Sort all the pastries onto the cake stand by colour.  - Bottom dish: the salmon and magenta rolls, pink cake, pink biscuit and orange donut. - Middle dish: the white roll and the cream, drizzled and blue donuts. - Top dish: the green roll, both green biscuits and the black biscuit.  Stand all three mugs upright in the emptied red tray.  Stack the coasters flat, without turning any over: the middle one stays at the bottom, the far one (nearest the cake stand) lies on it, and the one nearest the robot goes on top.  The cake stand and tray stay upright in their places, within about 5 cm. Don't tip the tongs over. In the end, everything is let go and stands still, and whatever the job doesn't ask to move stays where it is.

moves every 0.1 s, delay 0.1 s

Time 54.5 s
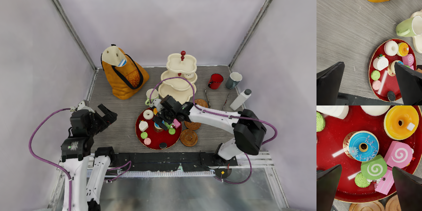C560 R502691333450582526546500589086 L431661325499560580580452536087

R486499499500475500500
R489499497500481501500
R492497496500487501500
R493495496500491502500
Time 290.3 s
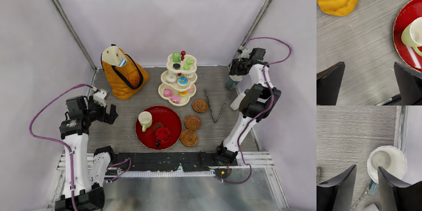C560 R622677414497570571600500505035 L432660335532561572591501459086

R498526502
R499523502
R499518501
R498517501
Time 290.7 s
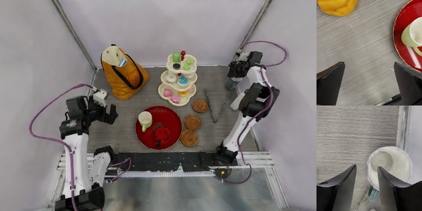C560 R622683414496571571600500505035 L432660335532561572591501459086

R498516500
R498518500
R498520499
R497520499
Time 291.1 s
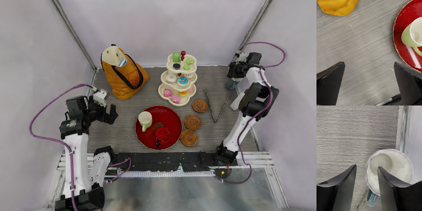C560 R623685415497570571600499505035 L432660335532561572591501459086

R497517498
R498513497
R497510497
R497510496
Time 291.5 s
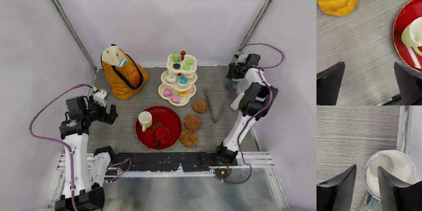C560 R623687416497570571600499505035 L432660335532561572591501459086

R497510496
R497510496
R497508496
R498504499
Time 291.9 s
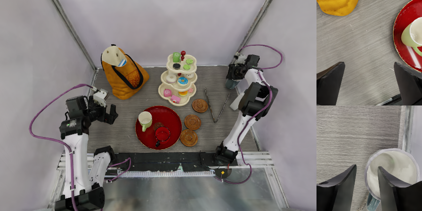C560 R623689415497571570600500505035 L432660335532561572591501459086

hold
hold
hold
hold
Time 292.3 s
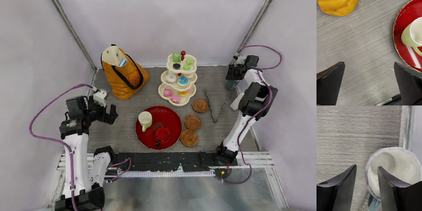C560 R622690415497571570600500504035 L432660335532561572591501459086

hold
hold
hold
R500499500500500499464
R500499500500500499464
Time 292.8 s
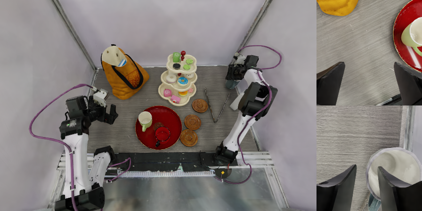C560 R622690415497571570600500504029 L432660335532561572591501459086

R500499500500500500477
R500500498500499500493
R499500498500499500492
R499500498500499500492
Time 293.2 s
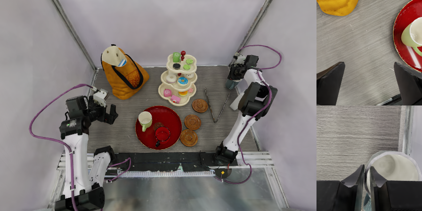C560 R622690415498571570600499504008 L432660335532561572591501459086

R497494497
R495488496
R492476494
R489465491
R485453489
R483442489
R489441495504500499492
R496442501507501498492
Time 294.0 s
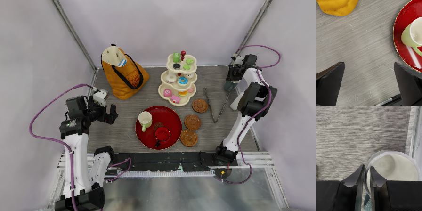C560 R618690411494577564600503505008 L432660335532561572591501459086

R503443508511501496492
R506443511513501495492
R507443512513501495492
R507443513514501495492
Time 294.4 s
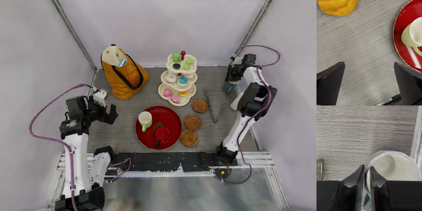C560 R616689409493579561600505505008 L432660335532561572591501459086

R507445512513501495492
R506456510512501495492
R504473507507501497492
R503494504503501499492
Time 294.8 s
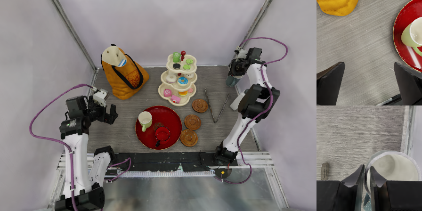C560 R617675411496572569600501505008 L432660335532561572591501459086

R502510503
R501516501
R500516501
R500516501
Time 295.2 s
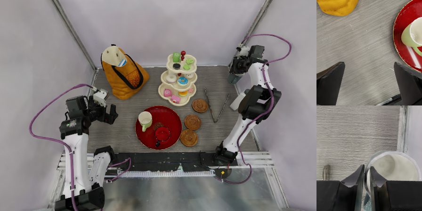C560 R617671412497570572600499504008 L432660335532561572591501459086

R500516500
R500516499497500501492
R500516499496499501492
R500512499497499501492
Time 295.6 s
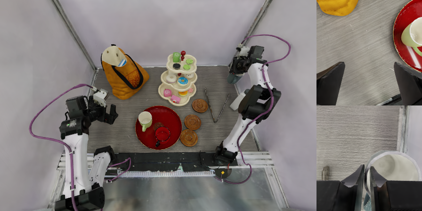C560 R617673413497570572600499504008 L432660335532561572591501459086

R499506499
R499499498
R498496498
R499496498
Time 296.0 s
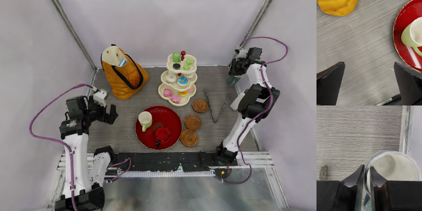C560 R617676413497572570600500504008 L432660335532561572591501459086

R498496498
R499496498
R499496498
R498496499
R498495499
R498495499
R499496499
R489494492500500500492
R478492486500501499492
R468489480500502499492
R462482481502503499492
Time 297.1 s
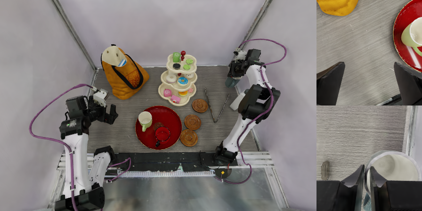C560 R614678408495574567600501505008 L432660335532561572591501459086

R461477485503504499492
R465478485504505499492
R468483485503507499492
R469488482502507499492
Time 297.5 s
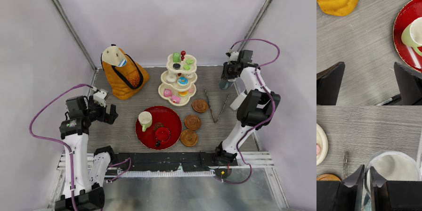C560 R600673401493574567600501508008 L432660335532561572591501459086

R469490482501508499492
R469490483501508499492
R469489483501508499492
R469490482501508499492
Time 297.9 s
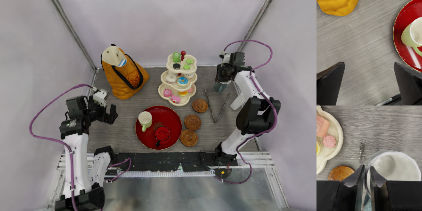C560 R588671394494575566600501507008 L432660335532561572591501459086

R469492480500509499492
R469494478499509499492
R470496478498509499492
R471498477497509499492
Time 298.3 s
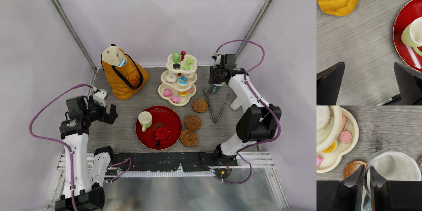C560 R575667388495574567600501507008 L432660335532561572591501459086

R471500477497510499492
R471501476497510499492
R471501476497510499492
R472501476497510499492
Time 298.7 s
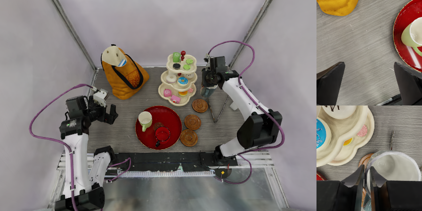C560 R562665381495575566600502506008 L432660335532561572591501459086

R473501477497511498492
R474503477497511498492
R474504477497511497492
R474504478498511497492
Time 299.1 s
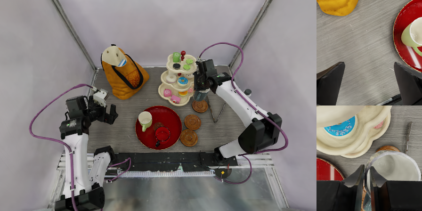C560 R549663374494576565600503506008 L432660335532561572591501459086

R474503479499511497492
R474501480500511497492
R474501482501511497492
R473501484502511496492
